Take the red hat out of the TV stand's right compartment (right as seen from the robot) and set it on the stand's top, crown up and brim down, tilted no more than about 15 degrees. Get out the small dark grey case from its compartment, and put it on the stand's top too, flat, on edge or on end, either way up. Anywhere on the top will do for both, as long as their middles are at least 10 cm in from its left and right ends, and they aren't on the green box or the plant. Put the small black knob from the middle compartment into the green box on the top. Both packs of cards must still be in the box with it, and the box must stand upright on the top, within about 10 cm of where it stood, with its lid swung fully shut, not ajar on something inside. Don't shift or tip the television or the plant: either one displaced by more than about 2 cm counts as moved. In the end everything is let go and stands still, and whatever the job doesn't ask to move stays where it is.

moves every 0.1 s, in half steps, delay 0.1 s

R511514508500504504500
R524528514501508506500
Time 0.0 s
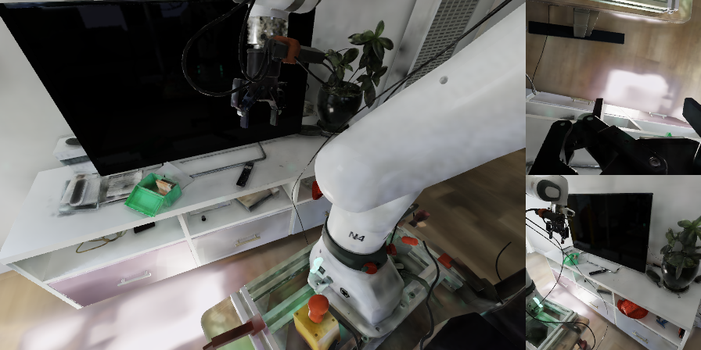C542 R494575374492594466421473444087e559471300

R541548526502514512500
R555564534502518517500
R557566535502518517500
R559568534503518519500
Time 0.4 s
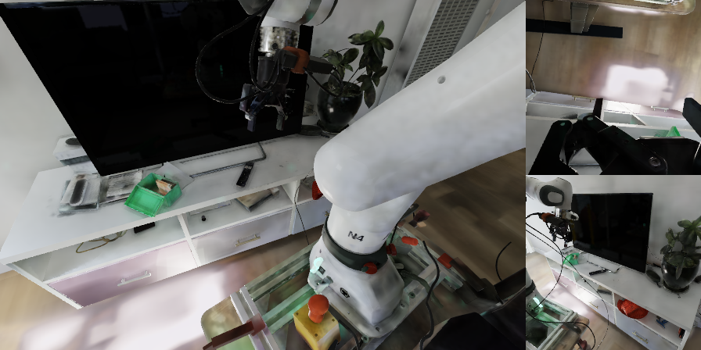C542 R499581377485593467419470450087e559471301

R557568535503518519500
R557570535504520520500
R542556527502516517500
R542558527502516517500
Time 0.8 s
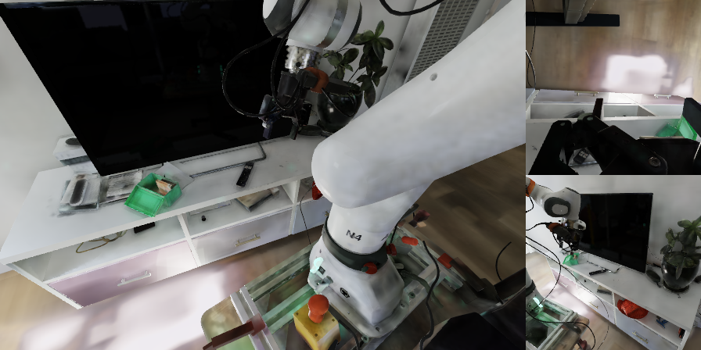C542 R508591382475592470417464457087e559470303

R544560531503518519500
R549566537504520520500
R544556531504516516500
R548558531504516516500
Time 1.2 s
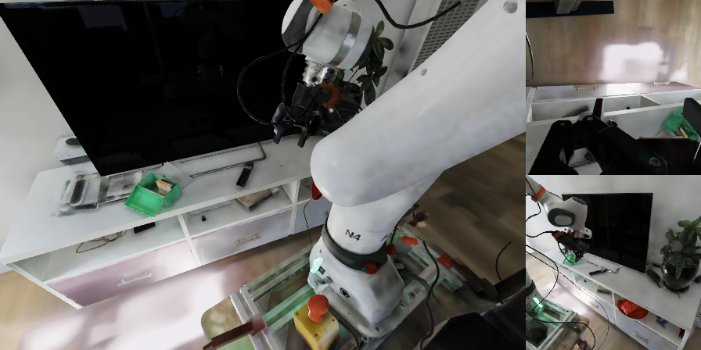C542 R514599387465590474417457463087e558469308

R549562535504518516500
R555568539503520519500
R547558532503516514500
R550562534502514512500
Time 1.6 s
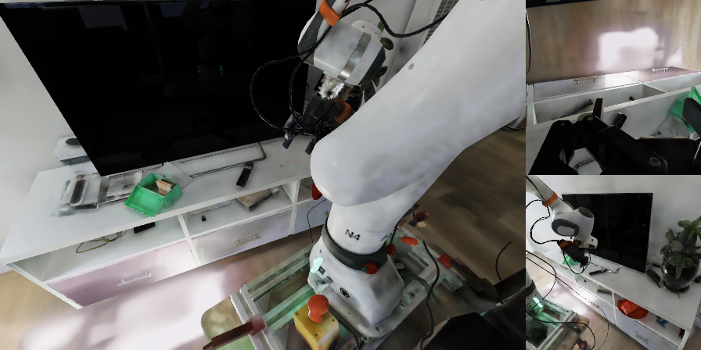C542 R521607391455587478418451470087e556468317

R550562541504516512500
R554568550503518514500
R551560545503514510500
R557564547502512508500
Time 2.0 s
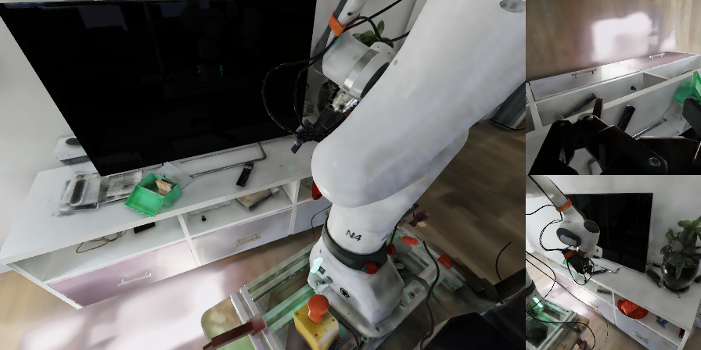C542 R528615394446583484420444478087e552468329

R557566547501512511500
R560570547503514514500
R554562541501512511500
R560566540501512511500
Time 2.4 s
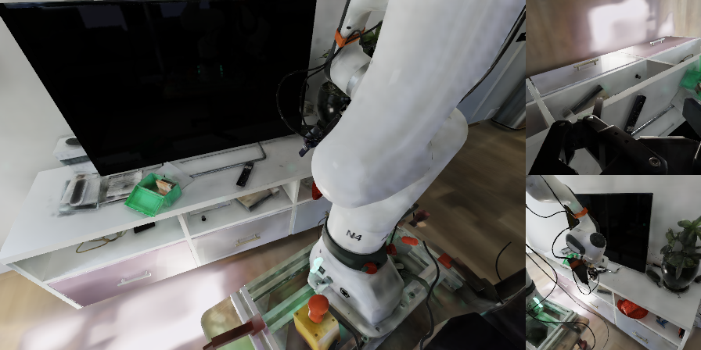C542 R534623399440579490422439483087e544472345

R562568544502514512500
R565570549504518516500
R554560541503514514500
R554566541503514514500
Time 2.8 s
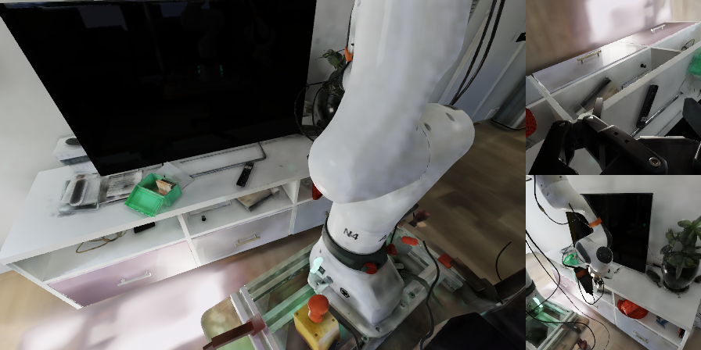C542 R543631404435576496425435489087e539480362

R553568544502514517500
R556572549503518519500
R550562541503514514500
R552566542503514514500
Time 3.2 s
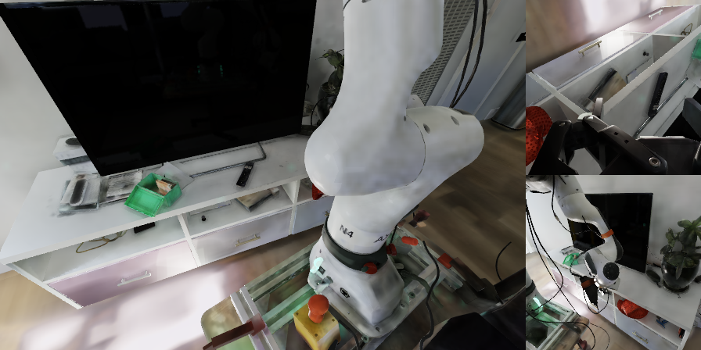C542 R550640409429571501429430495087e541490375

R551568545504516516500
R555572552506518520500
R548560542506516515500
R552564542507516517500
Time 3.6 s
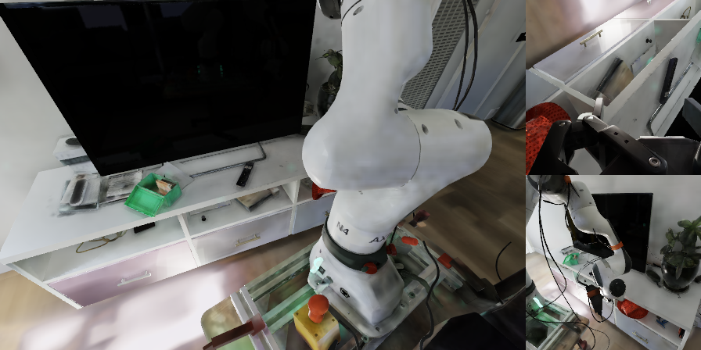C542 R557648413425566508434425500087e547502385

R553566544507518517500
R557568551506520520500
R548558542507516517500
R551562543505516518500
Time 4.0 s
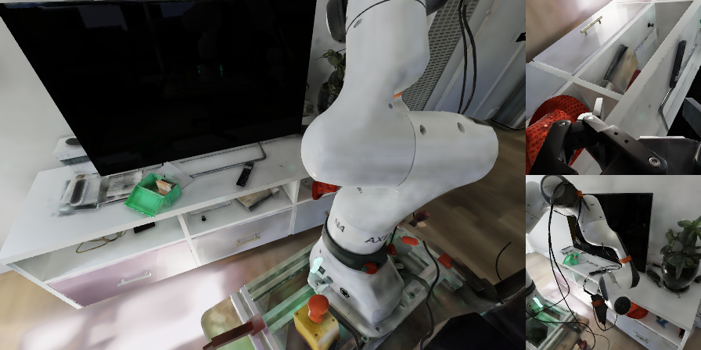C542 R565657418422560515439421504087e556513390

R552564547505518518500
R557568551506520520500
R549558544504518516500
R551560543503518519500
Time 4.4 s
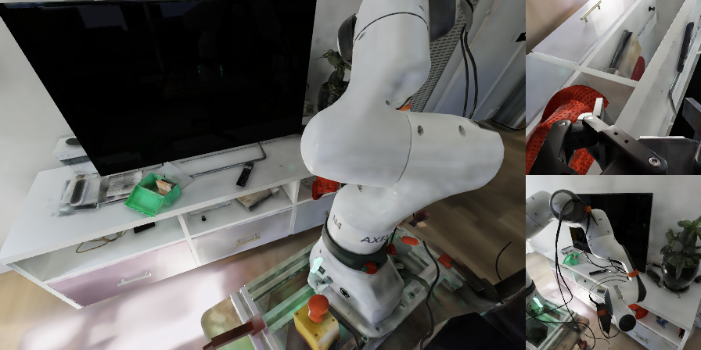C542 R572665422419555522445416507087e565525393

R554562546503520519500
R558566553502522521500
R550556546503518519500
R553560544503520519500
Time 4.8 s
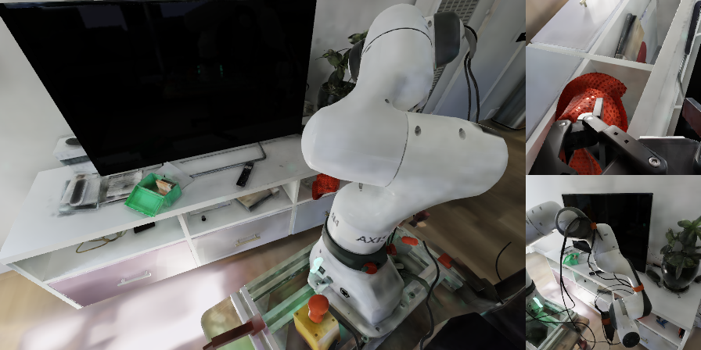C542 R579674427418549530452413510087e574537392

R555562548501520520500
R560566552502522521500
R551556543503518519500
R550554541503518519500
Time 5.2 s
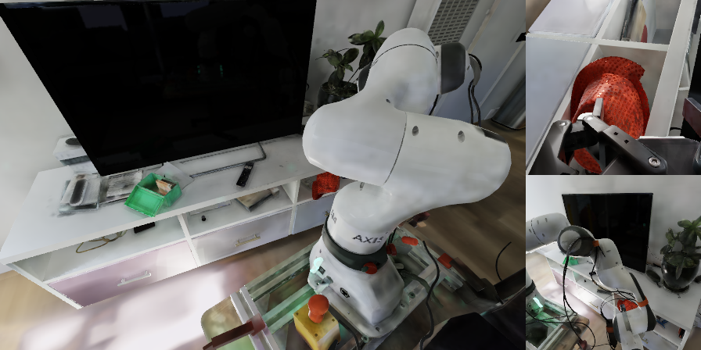C542 R586682432418543537459410513087e582550389

R546550539503516519500
R544546540502516517500
R538540536504514516500
R533534532503512514500
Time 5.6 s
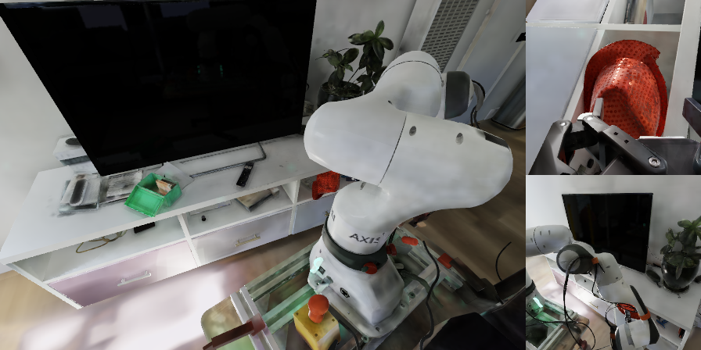C542 R592689435418537543466407515087e588561384

R523522526504510512500e533554460
R521516523503508510500e529544462
R519512519503508510500
R521516514499506507500
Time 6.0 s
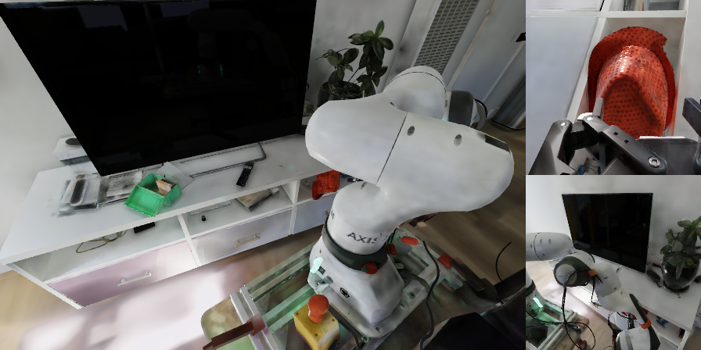C542 R595693439418532548471405515087e592569379

R520518512498504505500
R517520511498504505500
R516520509498504505500
R514516509498504505500
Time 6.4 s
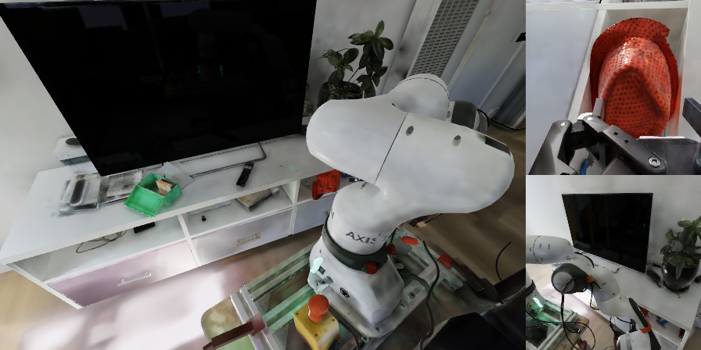C542 R597695440419531550473405515087e593573377

R512510505e518522474
R509506504e515514478
R508504502
R510502501
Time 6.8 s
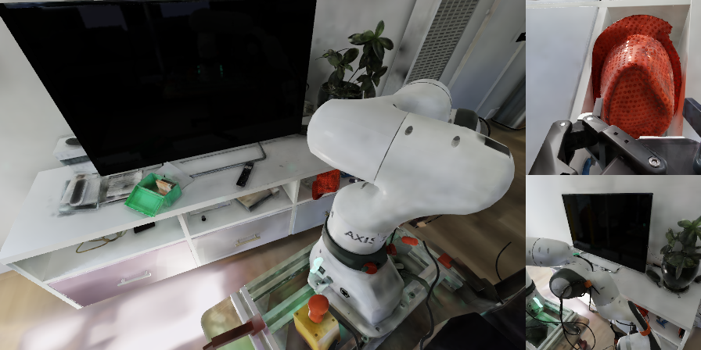C542 R598696441419529551475404515087e595575374

R507504501
R504504500
R502504499
hold
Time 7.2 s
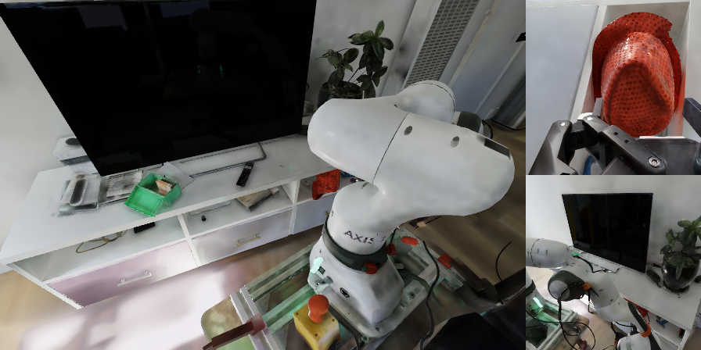C542 R599696441419529551475404516087e595576373

hold
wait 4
R487502505500498500500
R474504512500496500500
R452510521501494502500
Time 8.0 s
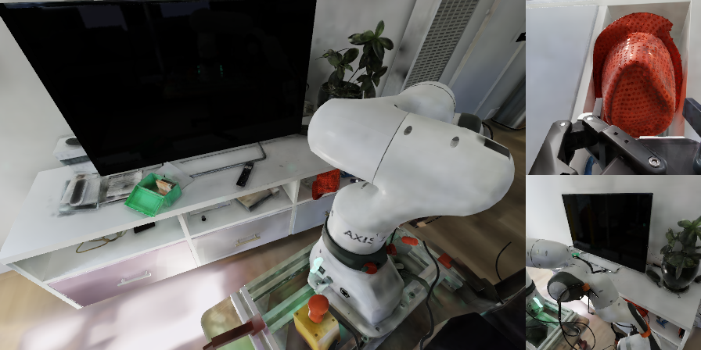C542 R598696441419529551476404516087e595576373

R437514527501492502500
R445516520500492500500
R447518520499492498500
R455516517
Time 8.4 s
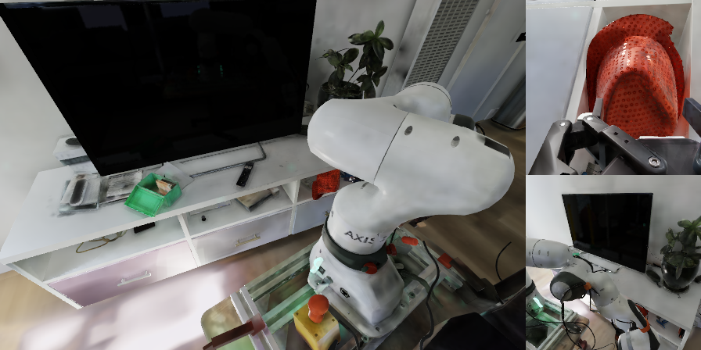C542 R591697445417527549477404514087e593577375

R459514517e491506505
R464514517e495504503
R469510514
R478506510
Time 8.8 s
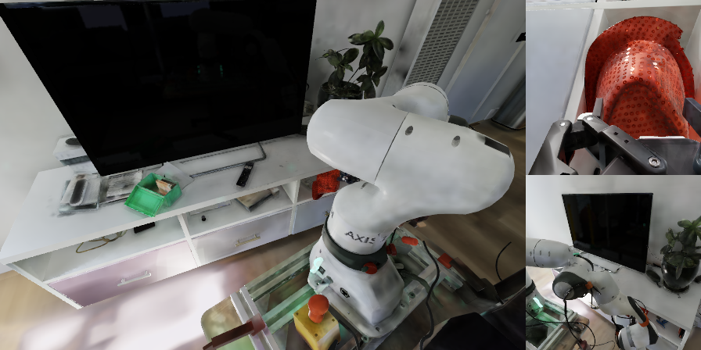C542 R585700448417528547476404514087e591578376

R483506507
R486506503
R483506502
R481508503
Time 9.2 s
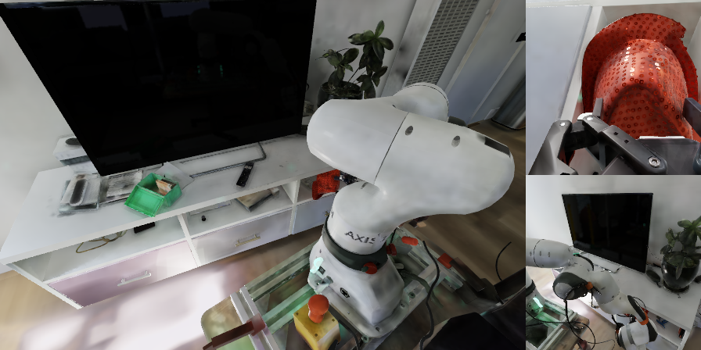C542 R583700449417528548476404514087e591578376

R481508503
R485508501
R488506499
R488506499498498501460
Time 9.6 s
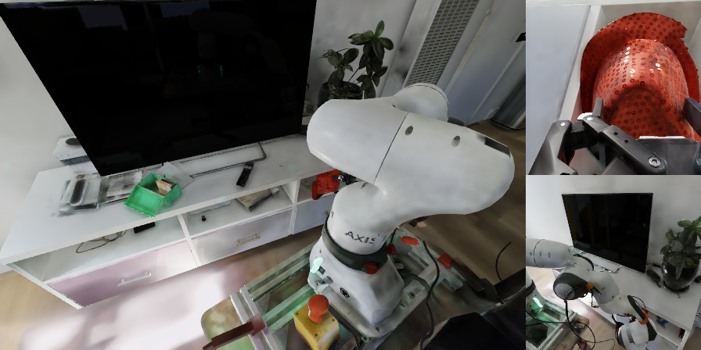C542 R582700450417527548476404514087e591579376

R488506499498498501460
R488506499498498501460
R489506497500498500460
R492506498500498500460
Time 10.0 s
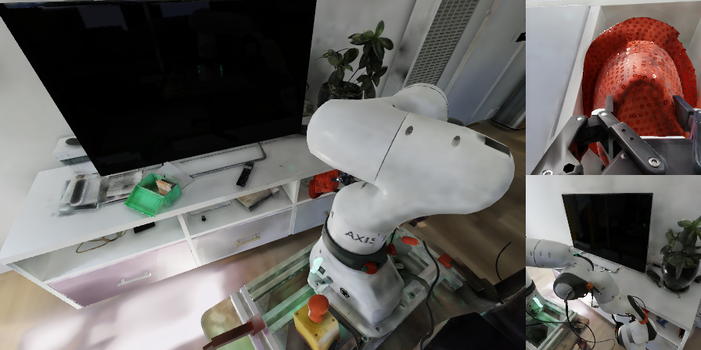C542 R581701450417527548477404514062e590579376

R497502499499498498460
R503498501499500498460
R507496501500500500460
R507496501500500500460
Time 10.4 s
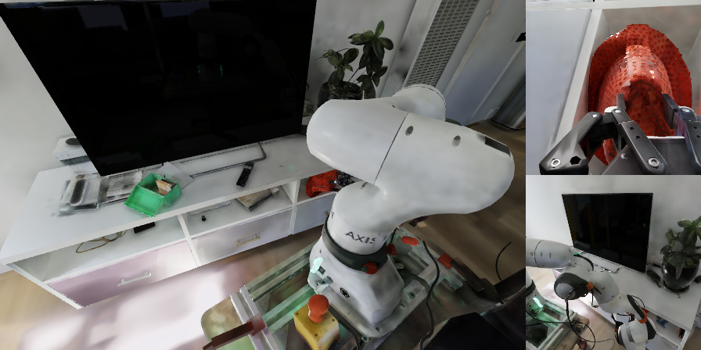C542 R579702450416528547476404514044e590580377

R506496499500500500460
R502496499
R500496500
R497496499
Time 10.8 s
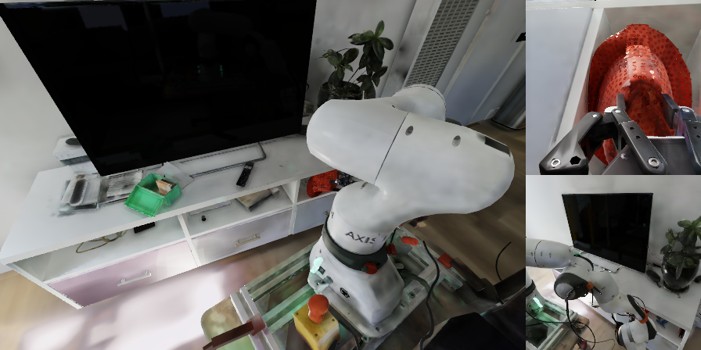C542 R580702450416528547476404514044e590580377

R497496499
R497496499
R497496499
R498496501
R500496500
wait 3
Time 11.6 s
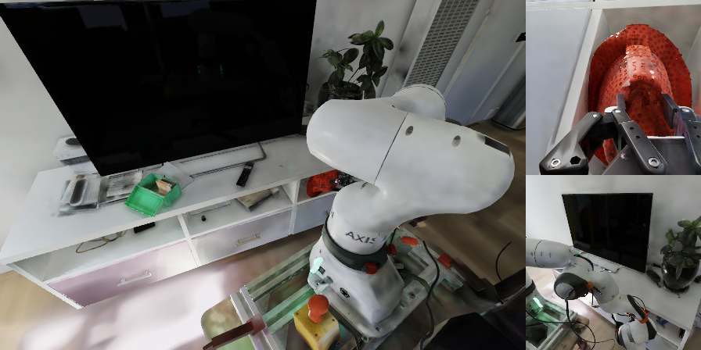C542 R580701450416528547476404514044e590579376

R515498490500504500490
R530496475499508498490
R551494456499510498490
R567490443499514498490
R573488438500516496490
R578488433500516496490
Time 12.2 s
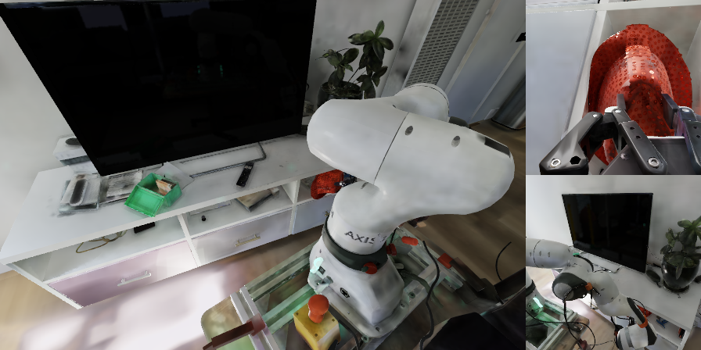C542 R587701445418529549476404517043e592578375

R575486432500516496490
R572484432500516496490e549458469
R554484448503512496490e542462473
R553484446502512495490
